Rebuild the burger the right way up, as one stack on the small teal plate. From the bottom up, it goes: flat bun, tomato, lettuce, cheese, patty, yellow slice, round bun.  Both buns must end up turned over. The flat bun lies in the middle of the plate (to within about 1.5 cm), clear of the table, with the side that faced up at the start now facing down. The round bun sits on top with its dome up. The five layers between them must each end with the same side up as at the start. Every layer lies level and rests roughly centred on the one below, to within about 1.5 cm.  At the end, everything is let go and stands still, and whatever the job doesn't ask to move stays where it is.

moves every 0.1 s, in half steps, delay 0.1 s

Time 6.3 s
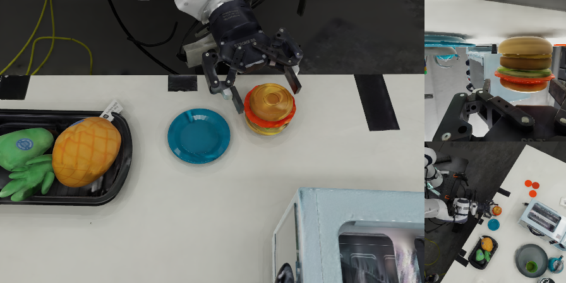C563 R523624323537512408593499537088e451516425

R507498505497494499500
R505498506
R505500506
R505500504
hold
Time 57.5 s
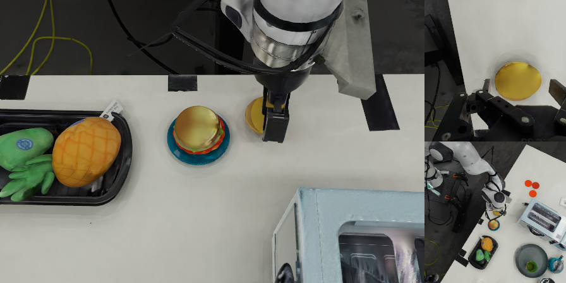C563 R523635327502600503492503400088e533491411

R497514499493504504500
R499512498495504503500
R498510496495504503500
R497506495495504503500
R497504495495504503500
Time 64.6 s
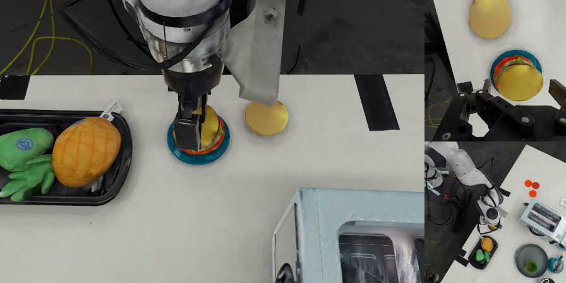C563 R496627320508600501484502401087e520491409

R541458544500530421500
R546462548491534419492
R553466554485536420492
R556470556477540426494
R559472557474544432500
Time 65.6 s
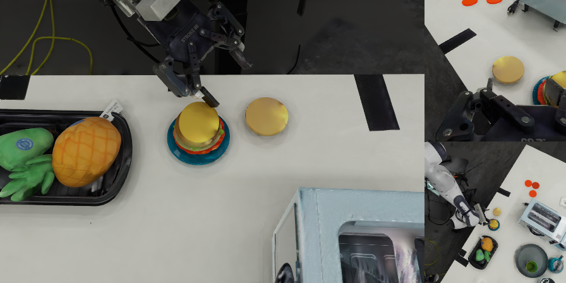C563 R510626333565559452436508424079e497485415

R537484541466570486500
R530490527472560494500
R524494515478550500500
R516492496485532501500
R512496485489518501500
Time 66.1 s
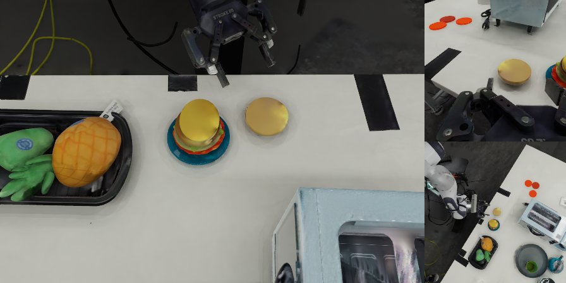C563 R516629339541545421411502455079e496484416

R507494483491508500500
R505492484492502497500
R504492487492500497500
R504490487492500497500
R505492488495500498500
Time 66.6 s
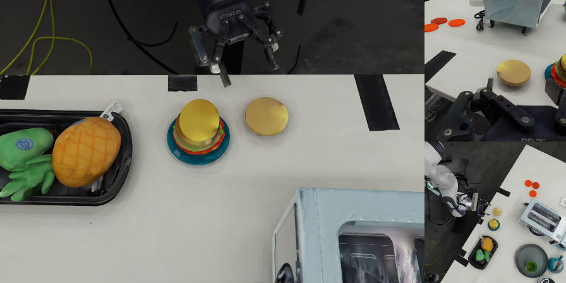C563 R517629339537544418409501459079e497484415

R503492489495500498500
R503492492
R502496495
hold
hold
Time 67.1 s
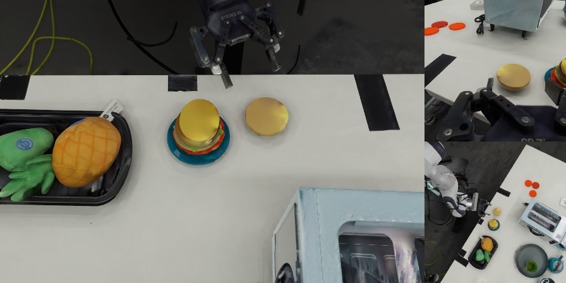C563 R517628337537542417409500459079e497485415

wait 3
R504506491497500499500
R507514483
R515528468487500493500
R521538458479500491500
R525546453473500487500
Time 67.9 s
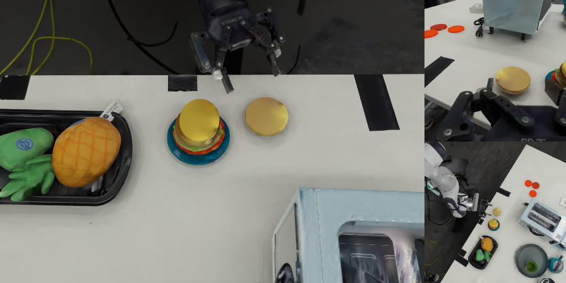C563 R518629334538538415409500459079e496488413

R523550454472500485500
R516544458478500489500
R512536462486500494500
R508522469494500497500
R508508473
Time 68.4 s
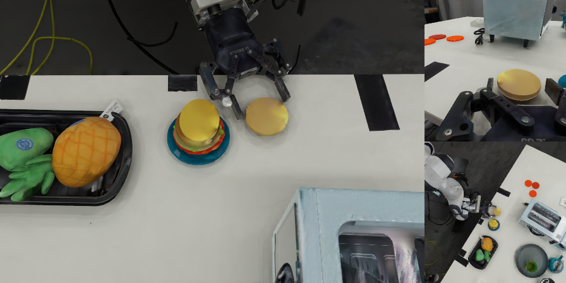C563 R522636328539523411408500460079e493501404

R506498481
R504496491
R503498496
hold
hold
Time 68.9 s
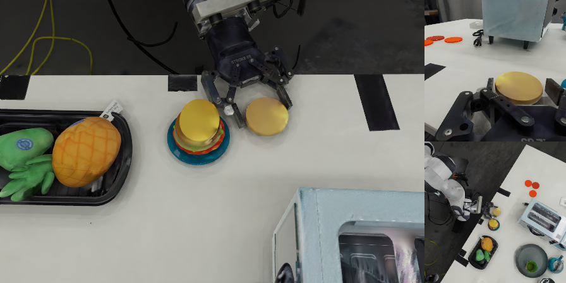C563 R523636325539521411409499460079e493504403

hold
hold
hold
hold
hold
hold
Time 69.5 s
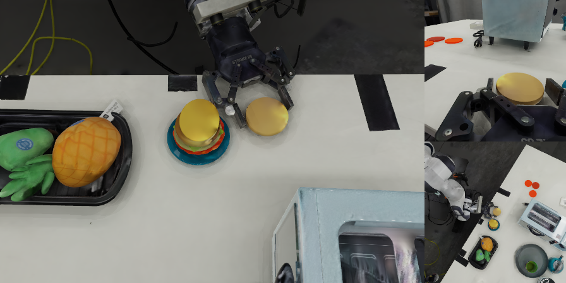C563 R523636325539521411408500460079e492504403

hold
hold
hold
hold
R502498499500500500478
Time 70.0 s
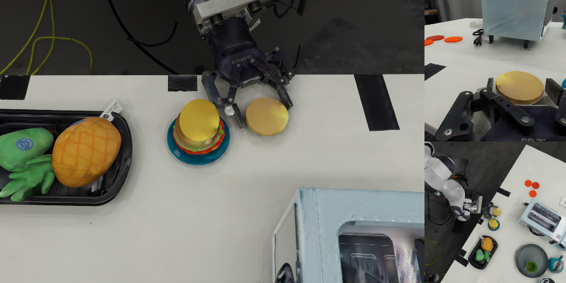C563 R523637325539522411408500460079e492504403

R502498499500500500478
R500498500500500500481
R500498500500500500490
R501500502500500500493
R501500502500500500493
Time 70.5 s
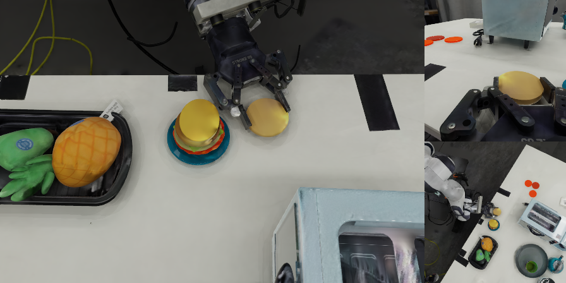C563 R523636325539522411408500460064e492503403

R501494502500500500493
R501488502
R500472500
R498456501
R496434500503502494460
R492418502506504490490
R486418503515510472490
R480422506524518456490
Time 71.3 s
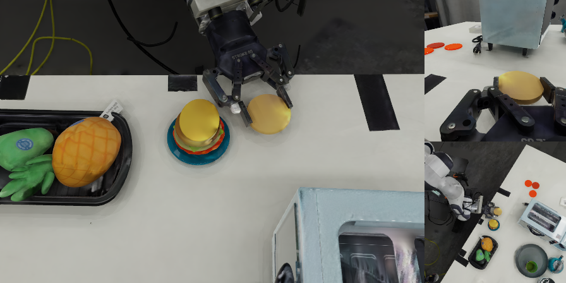C563 R523630323539522411408504460064e493498406

R473432505537530429490
R469440505547538408490
R468450503550546393490
R465456502551550385490
R465464502548552380490
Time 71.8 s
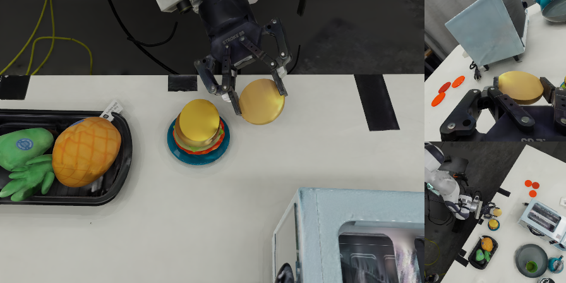C563 R518619321533527410418555487064e490488414

R467468501543554376490
R466474500538554374490
R465478498533556372490
R463482499527554371490
R464486496523554371490
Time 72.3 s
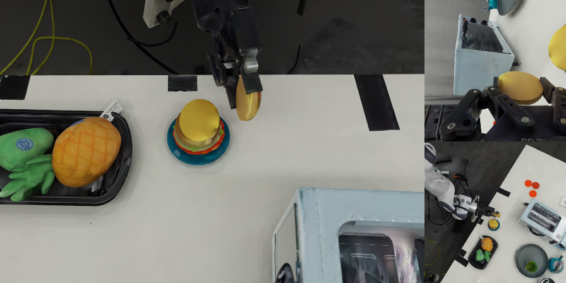C563 R511614320524529408485595526064e483485420

R464494496516552367490
R462500493511552366490
R463504490505548367490
R460504489497546369490
R464506487493540382490e389590520
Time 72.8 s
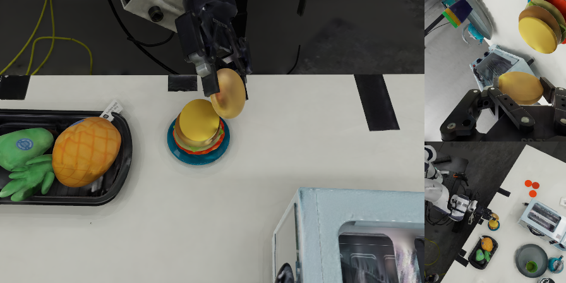C563 R504613319515524404573562527064e470490424

R468508487489534393490e392596522
R472508485488526412490
R474508484485522424490
R476510483485516440490
R480510483486512451490e428592526
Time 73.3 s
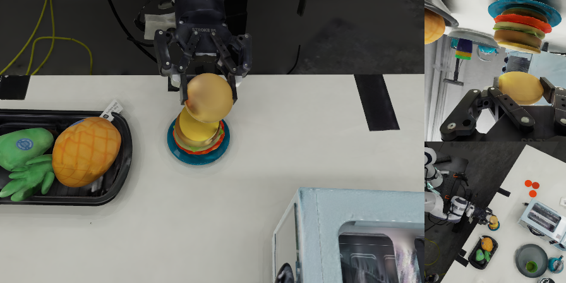C563 R498615319508515402599513510064e456502428

R481522485488508468490e433592524
R477532487490506480490
R482538491493504490490
R489538492494502497490
R498530492e471562509
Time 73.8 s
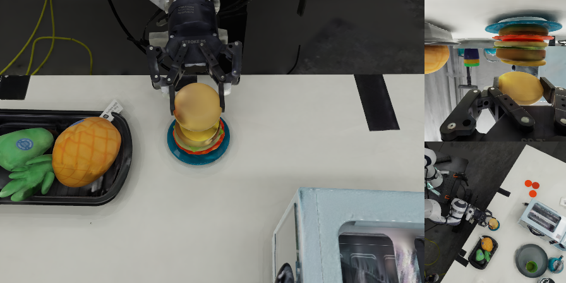C563 R495619318506511401600499506064e448512431

R502524495e474556511
R500516496
R499510498496500505490
R501506497496500505490
R504504498496498505490
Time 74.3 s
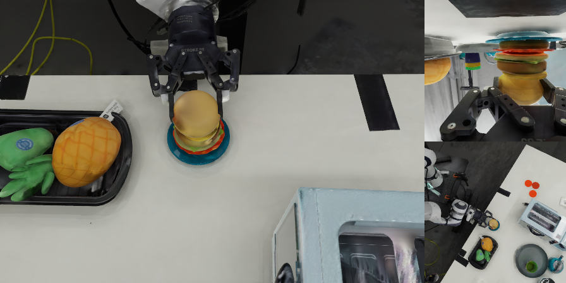C563 R495622317506511401600497506064e445517432

R504502498497498506490
R502502499496498505490
hold
hold
hold
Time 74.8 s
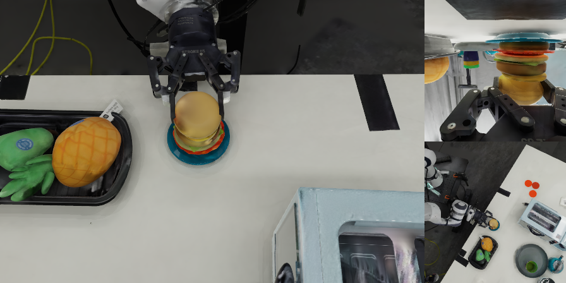C563 R495623317507509401600500507064e444520432

hold
hold
hold
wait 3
R500498500500500500516
R500500500500500500516
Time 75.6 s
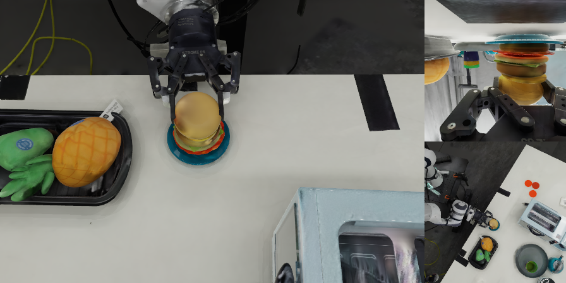C563 R495623317507509401600500507064e444521433

R500500500500500500516
R500500500500500500510e497502504
Re497502504
hold
hold
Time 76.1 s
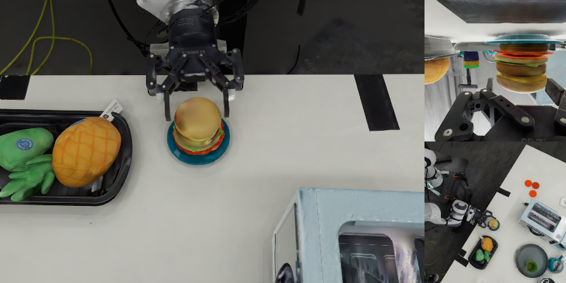C563 R495623317507508401600500507080e443520434

R499492507
R498484513503500501500
R497470533507500501500
R496460554514500502500e492438554
R497454576519500501508e492420567
R491452591520500503508
R491462586515500503506
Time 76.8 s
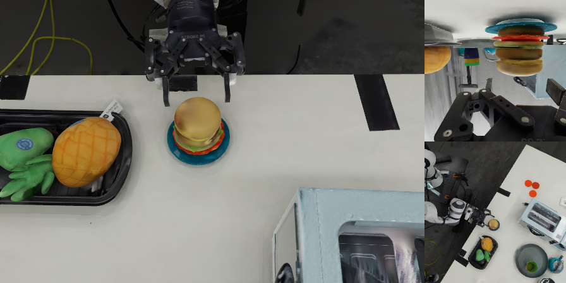C563 R495616323507512401600498507088e442515440

R495472577513500504500
R498484553511500503500
R503492532508500503500e507468517
R504496516507502501500e506480508
R502500508505502502500
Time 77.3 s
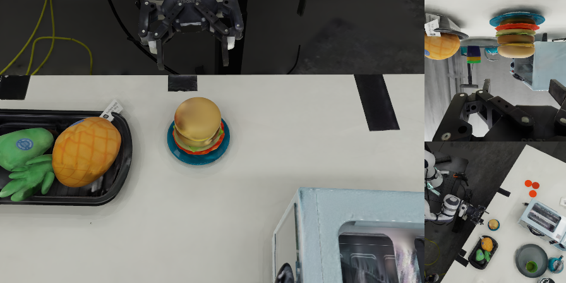C563 R494612331507515401600499507088e441508447

R499502507505502502500
R499504507505502502500
R499502507
R498500505
R497498504
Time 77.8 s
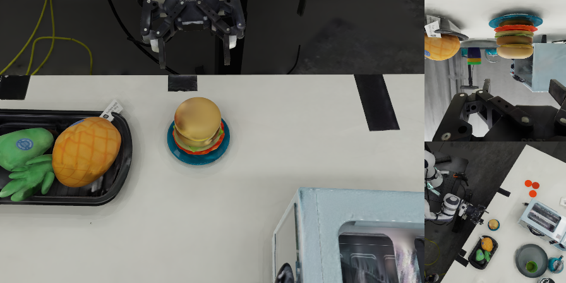C563 R494613332506517402600500506088e441507447

R496498502
hold
hold
hold
hold
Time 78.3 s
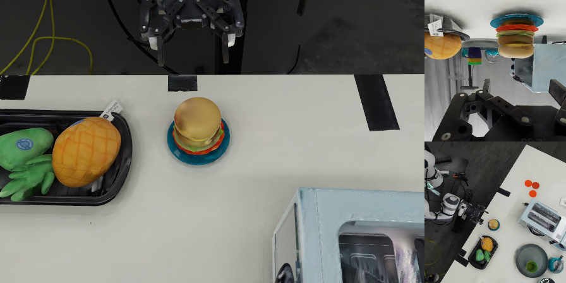C563 R494613332506518402600501507088e442506448

hold
hold
hold
hold
hold
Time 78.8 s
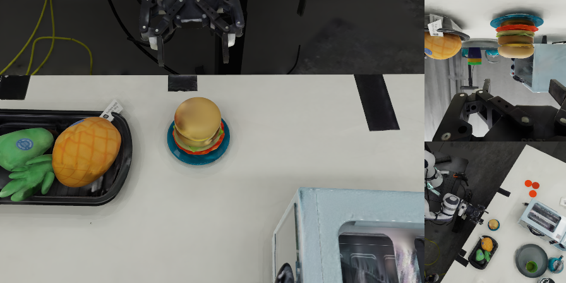C563 R494613332506518402600501507088e442506448

hold
hold
hold
hold
hold
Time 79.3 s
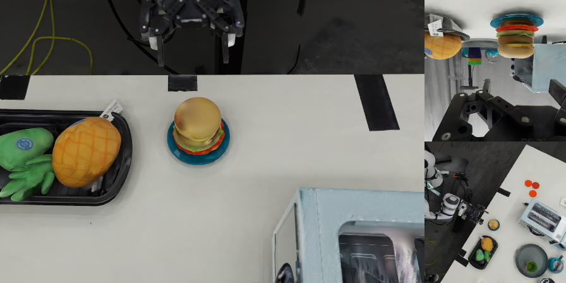C563 R494613332506518402600501507088e442506448

done
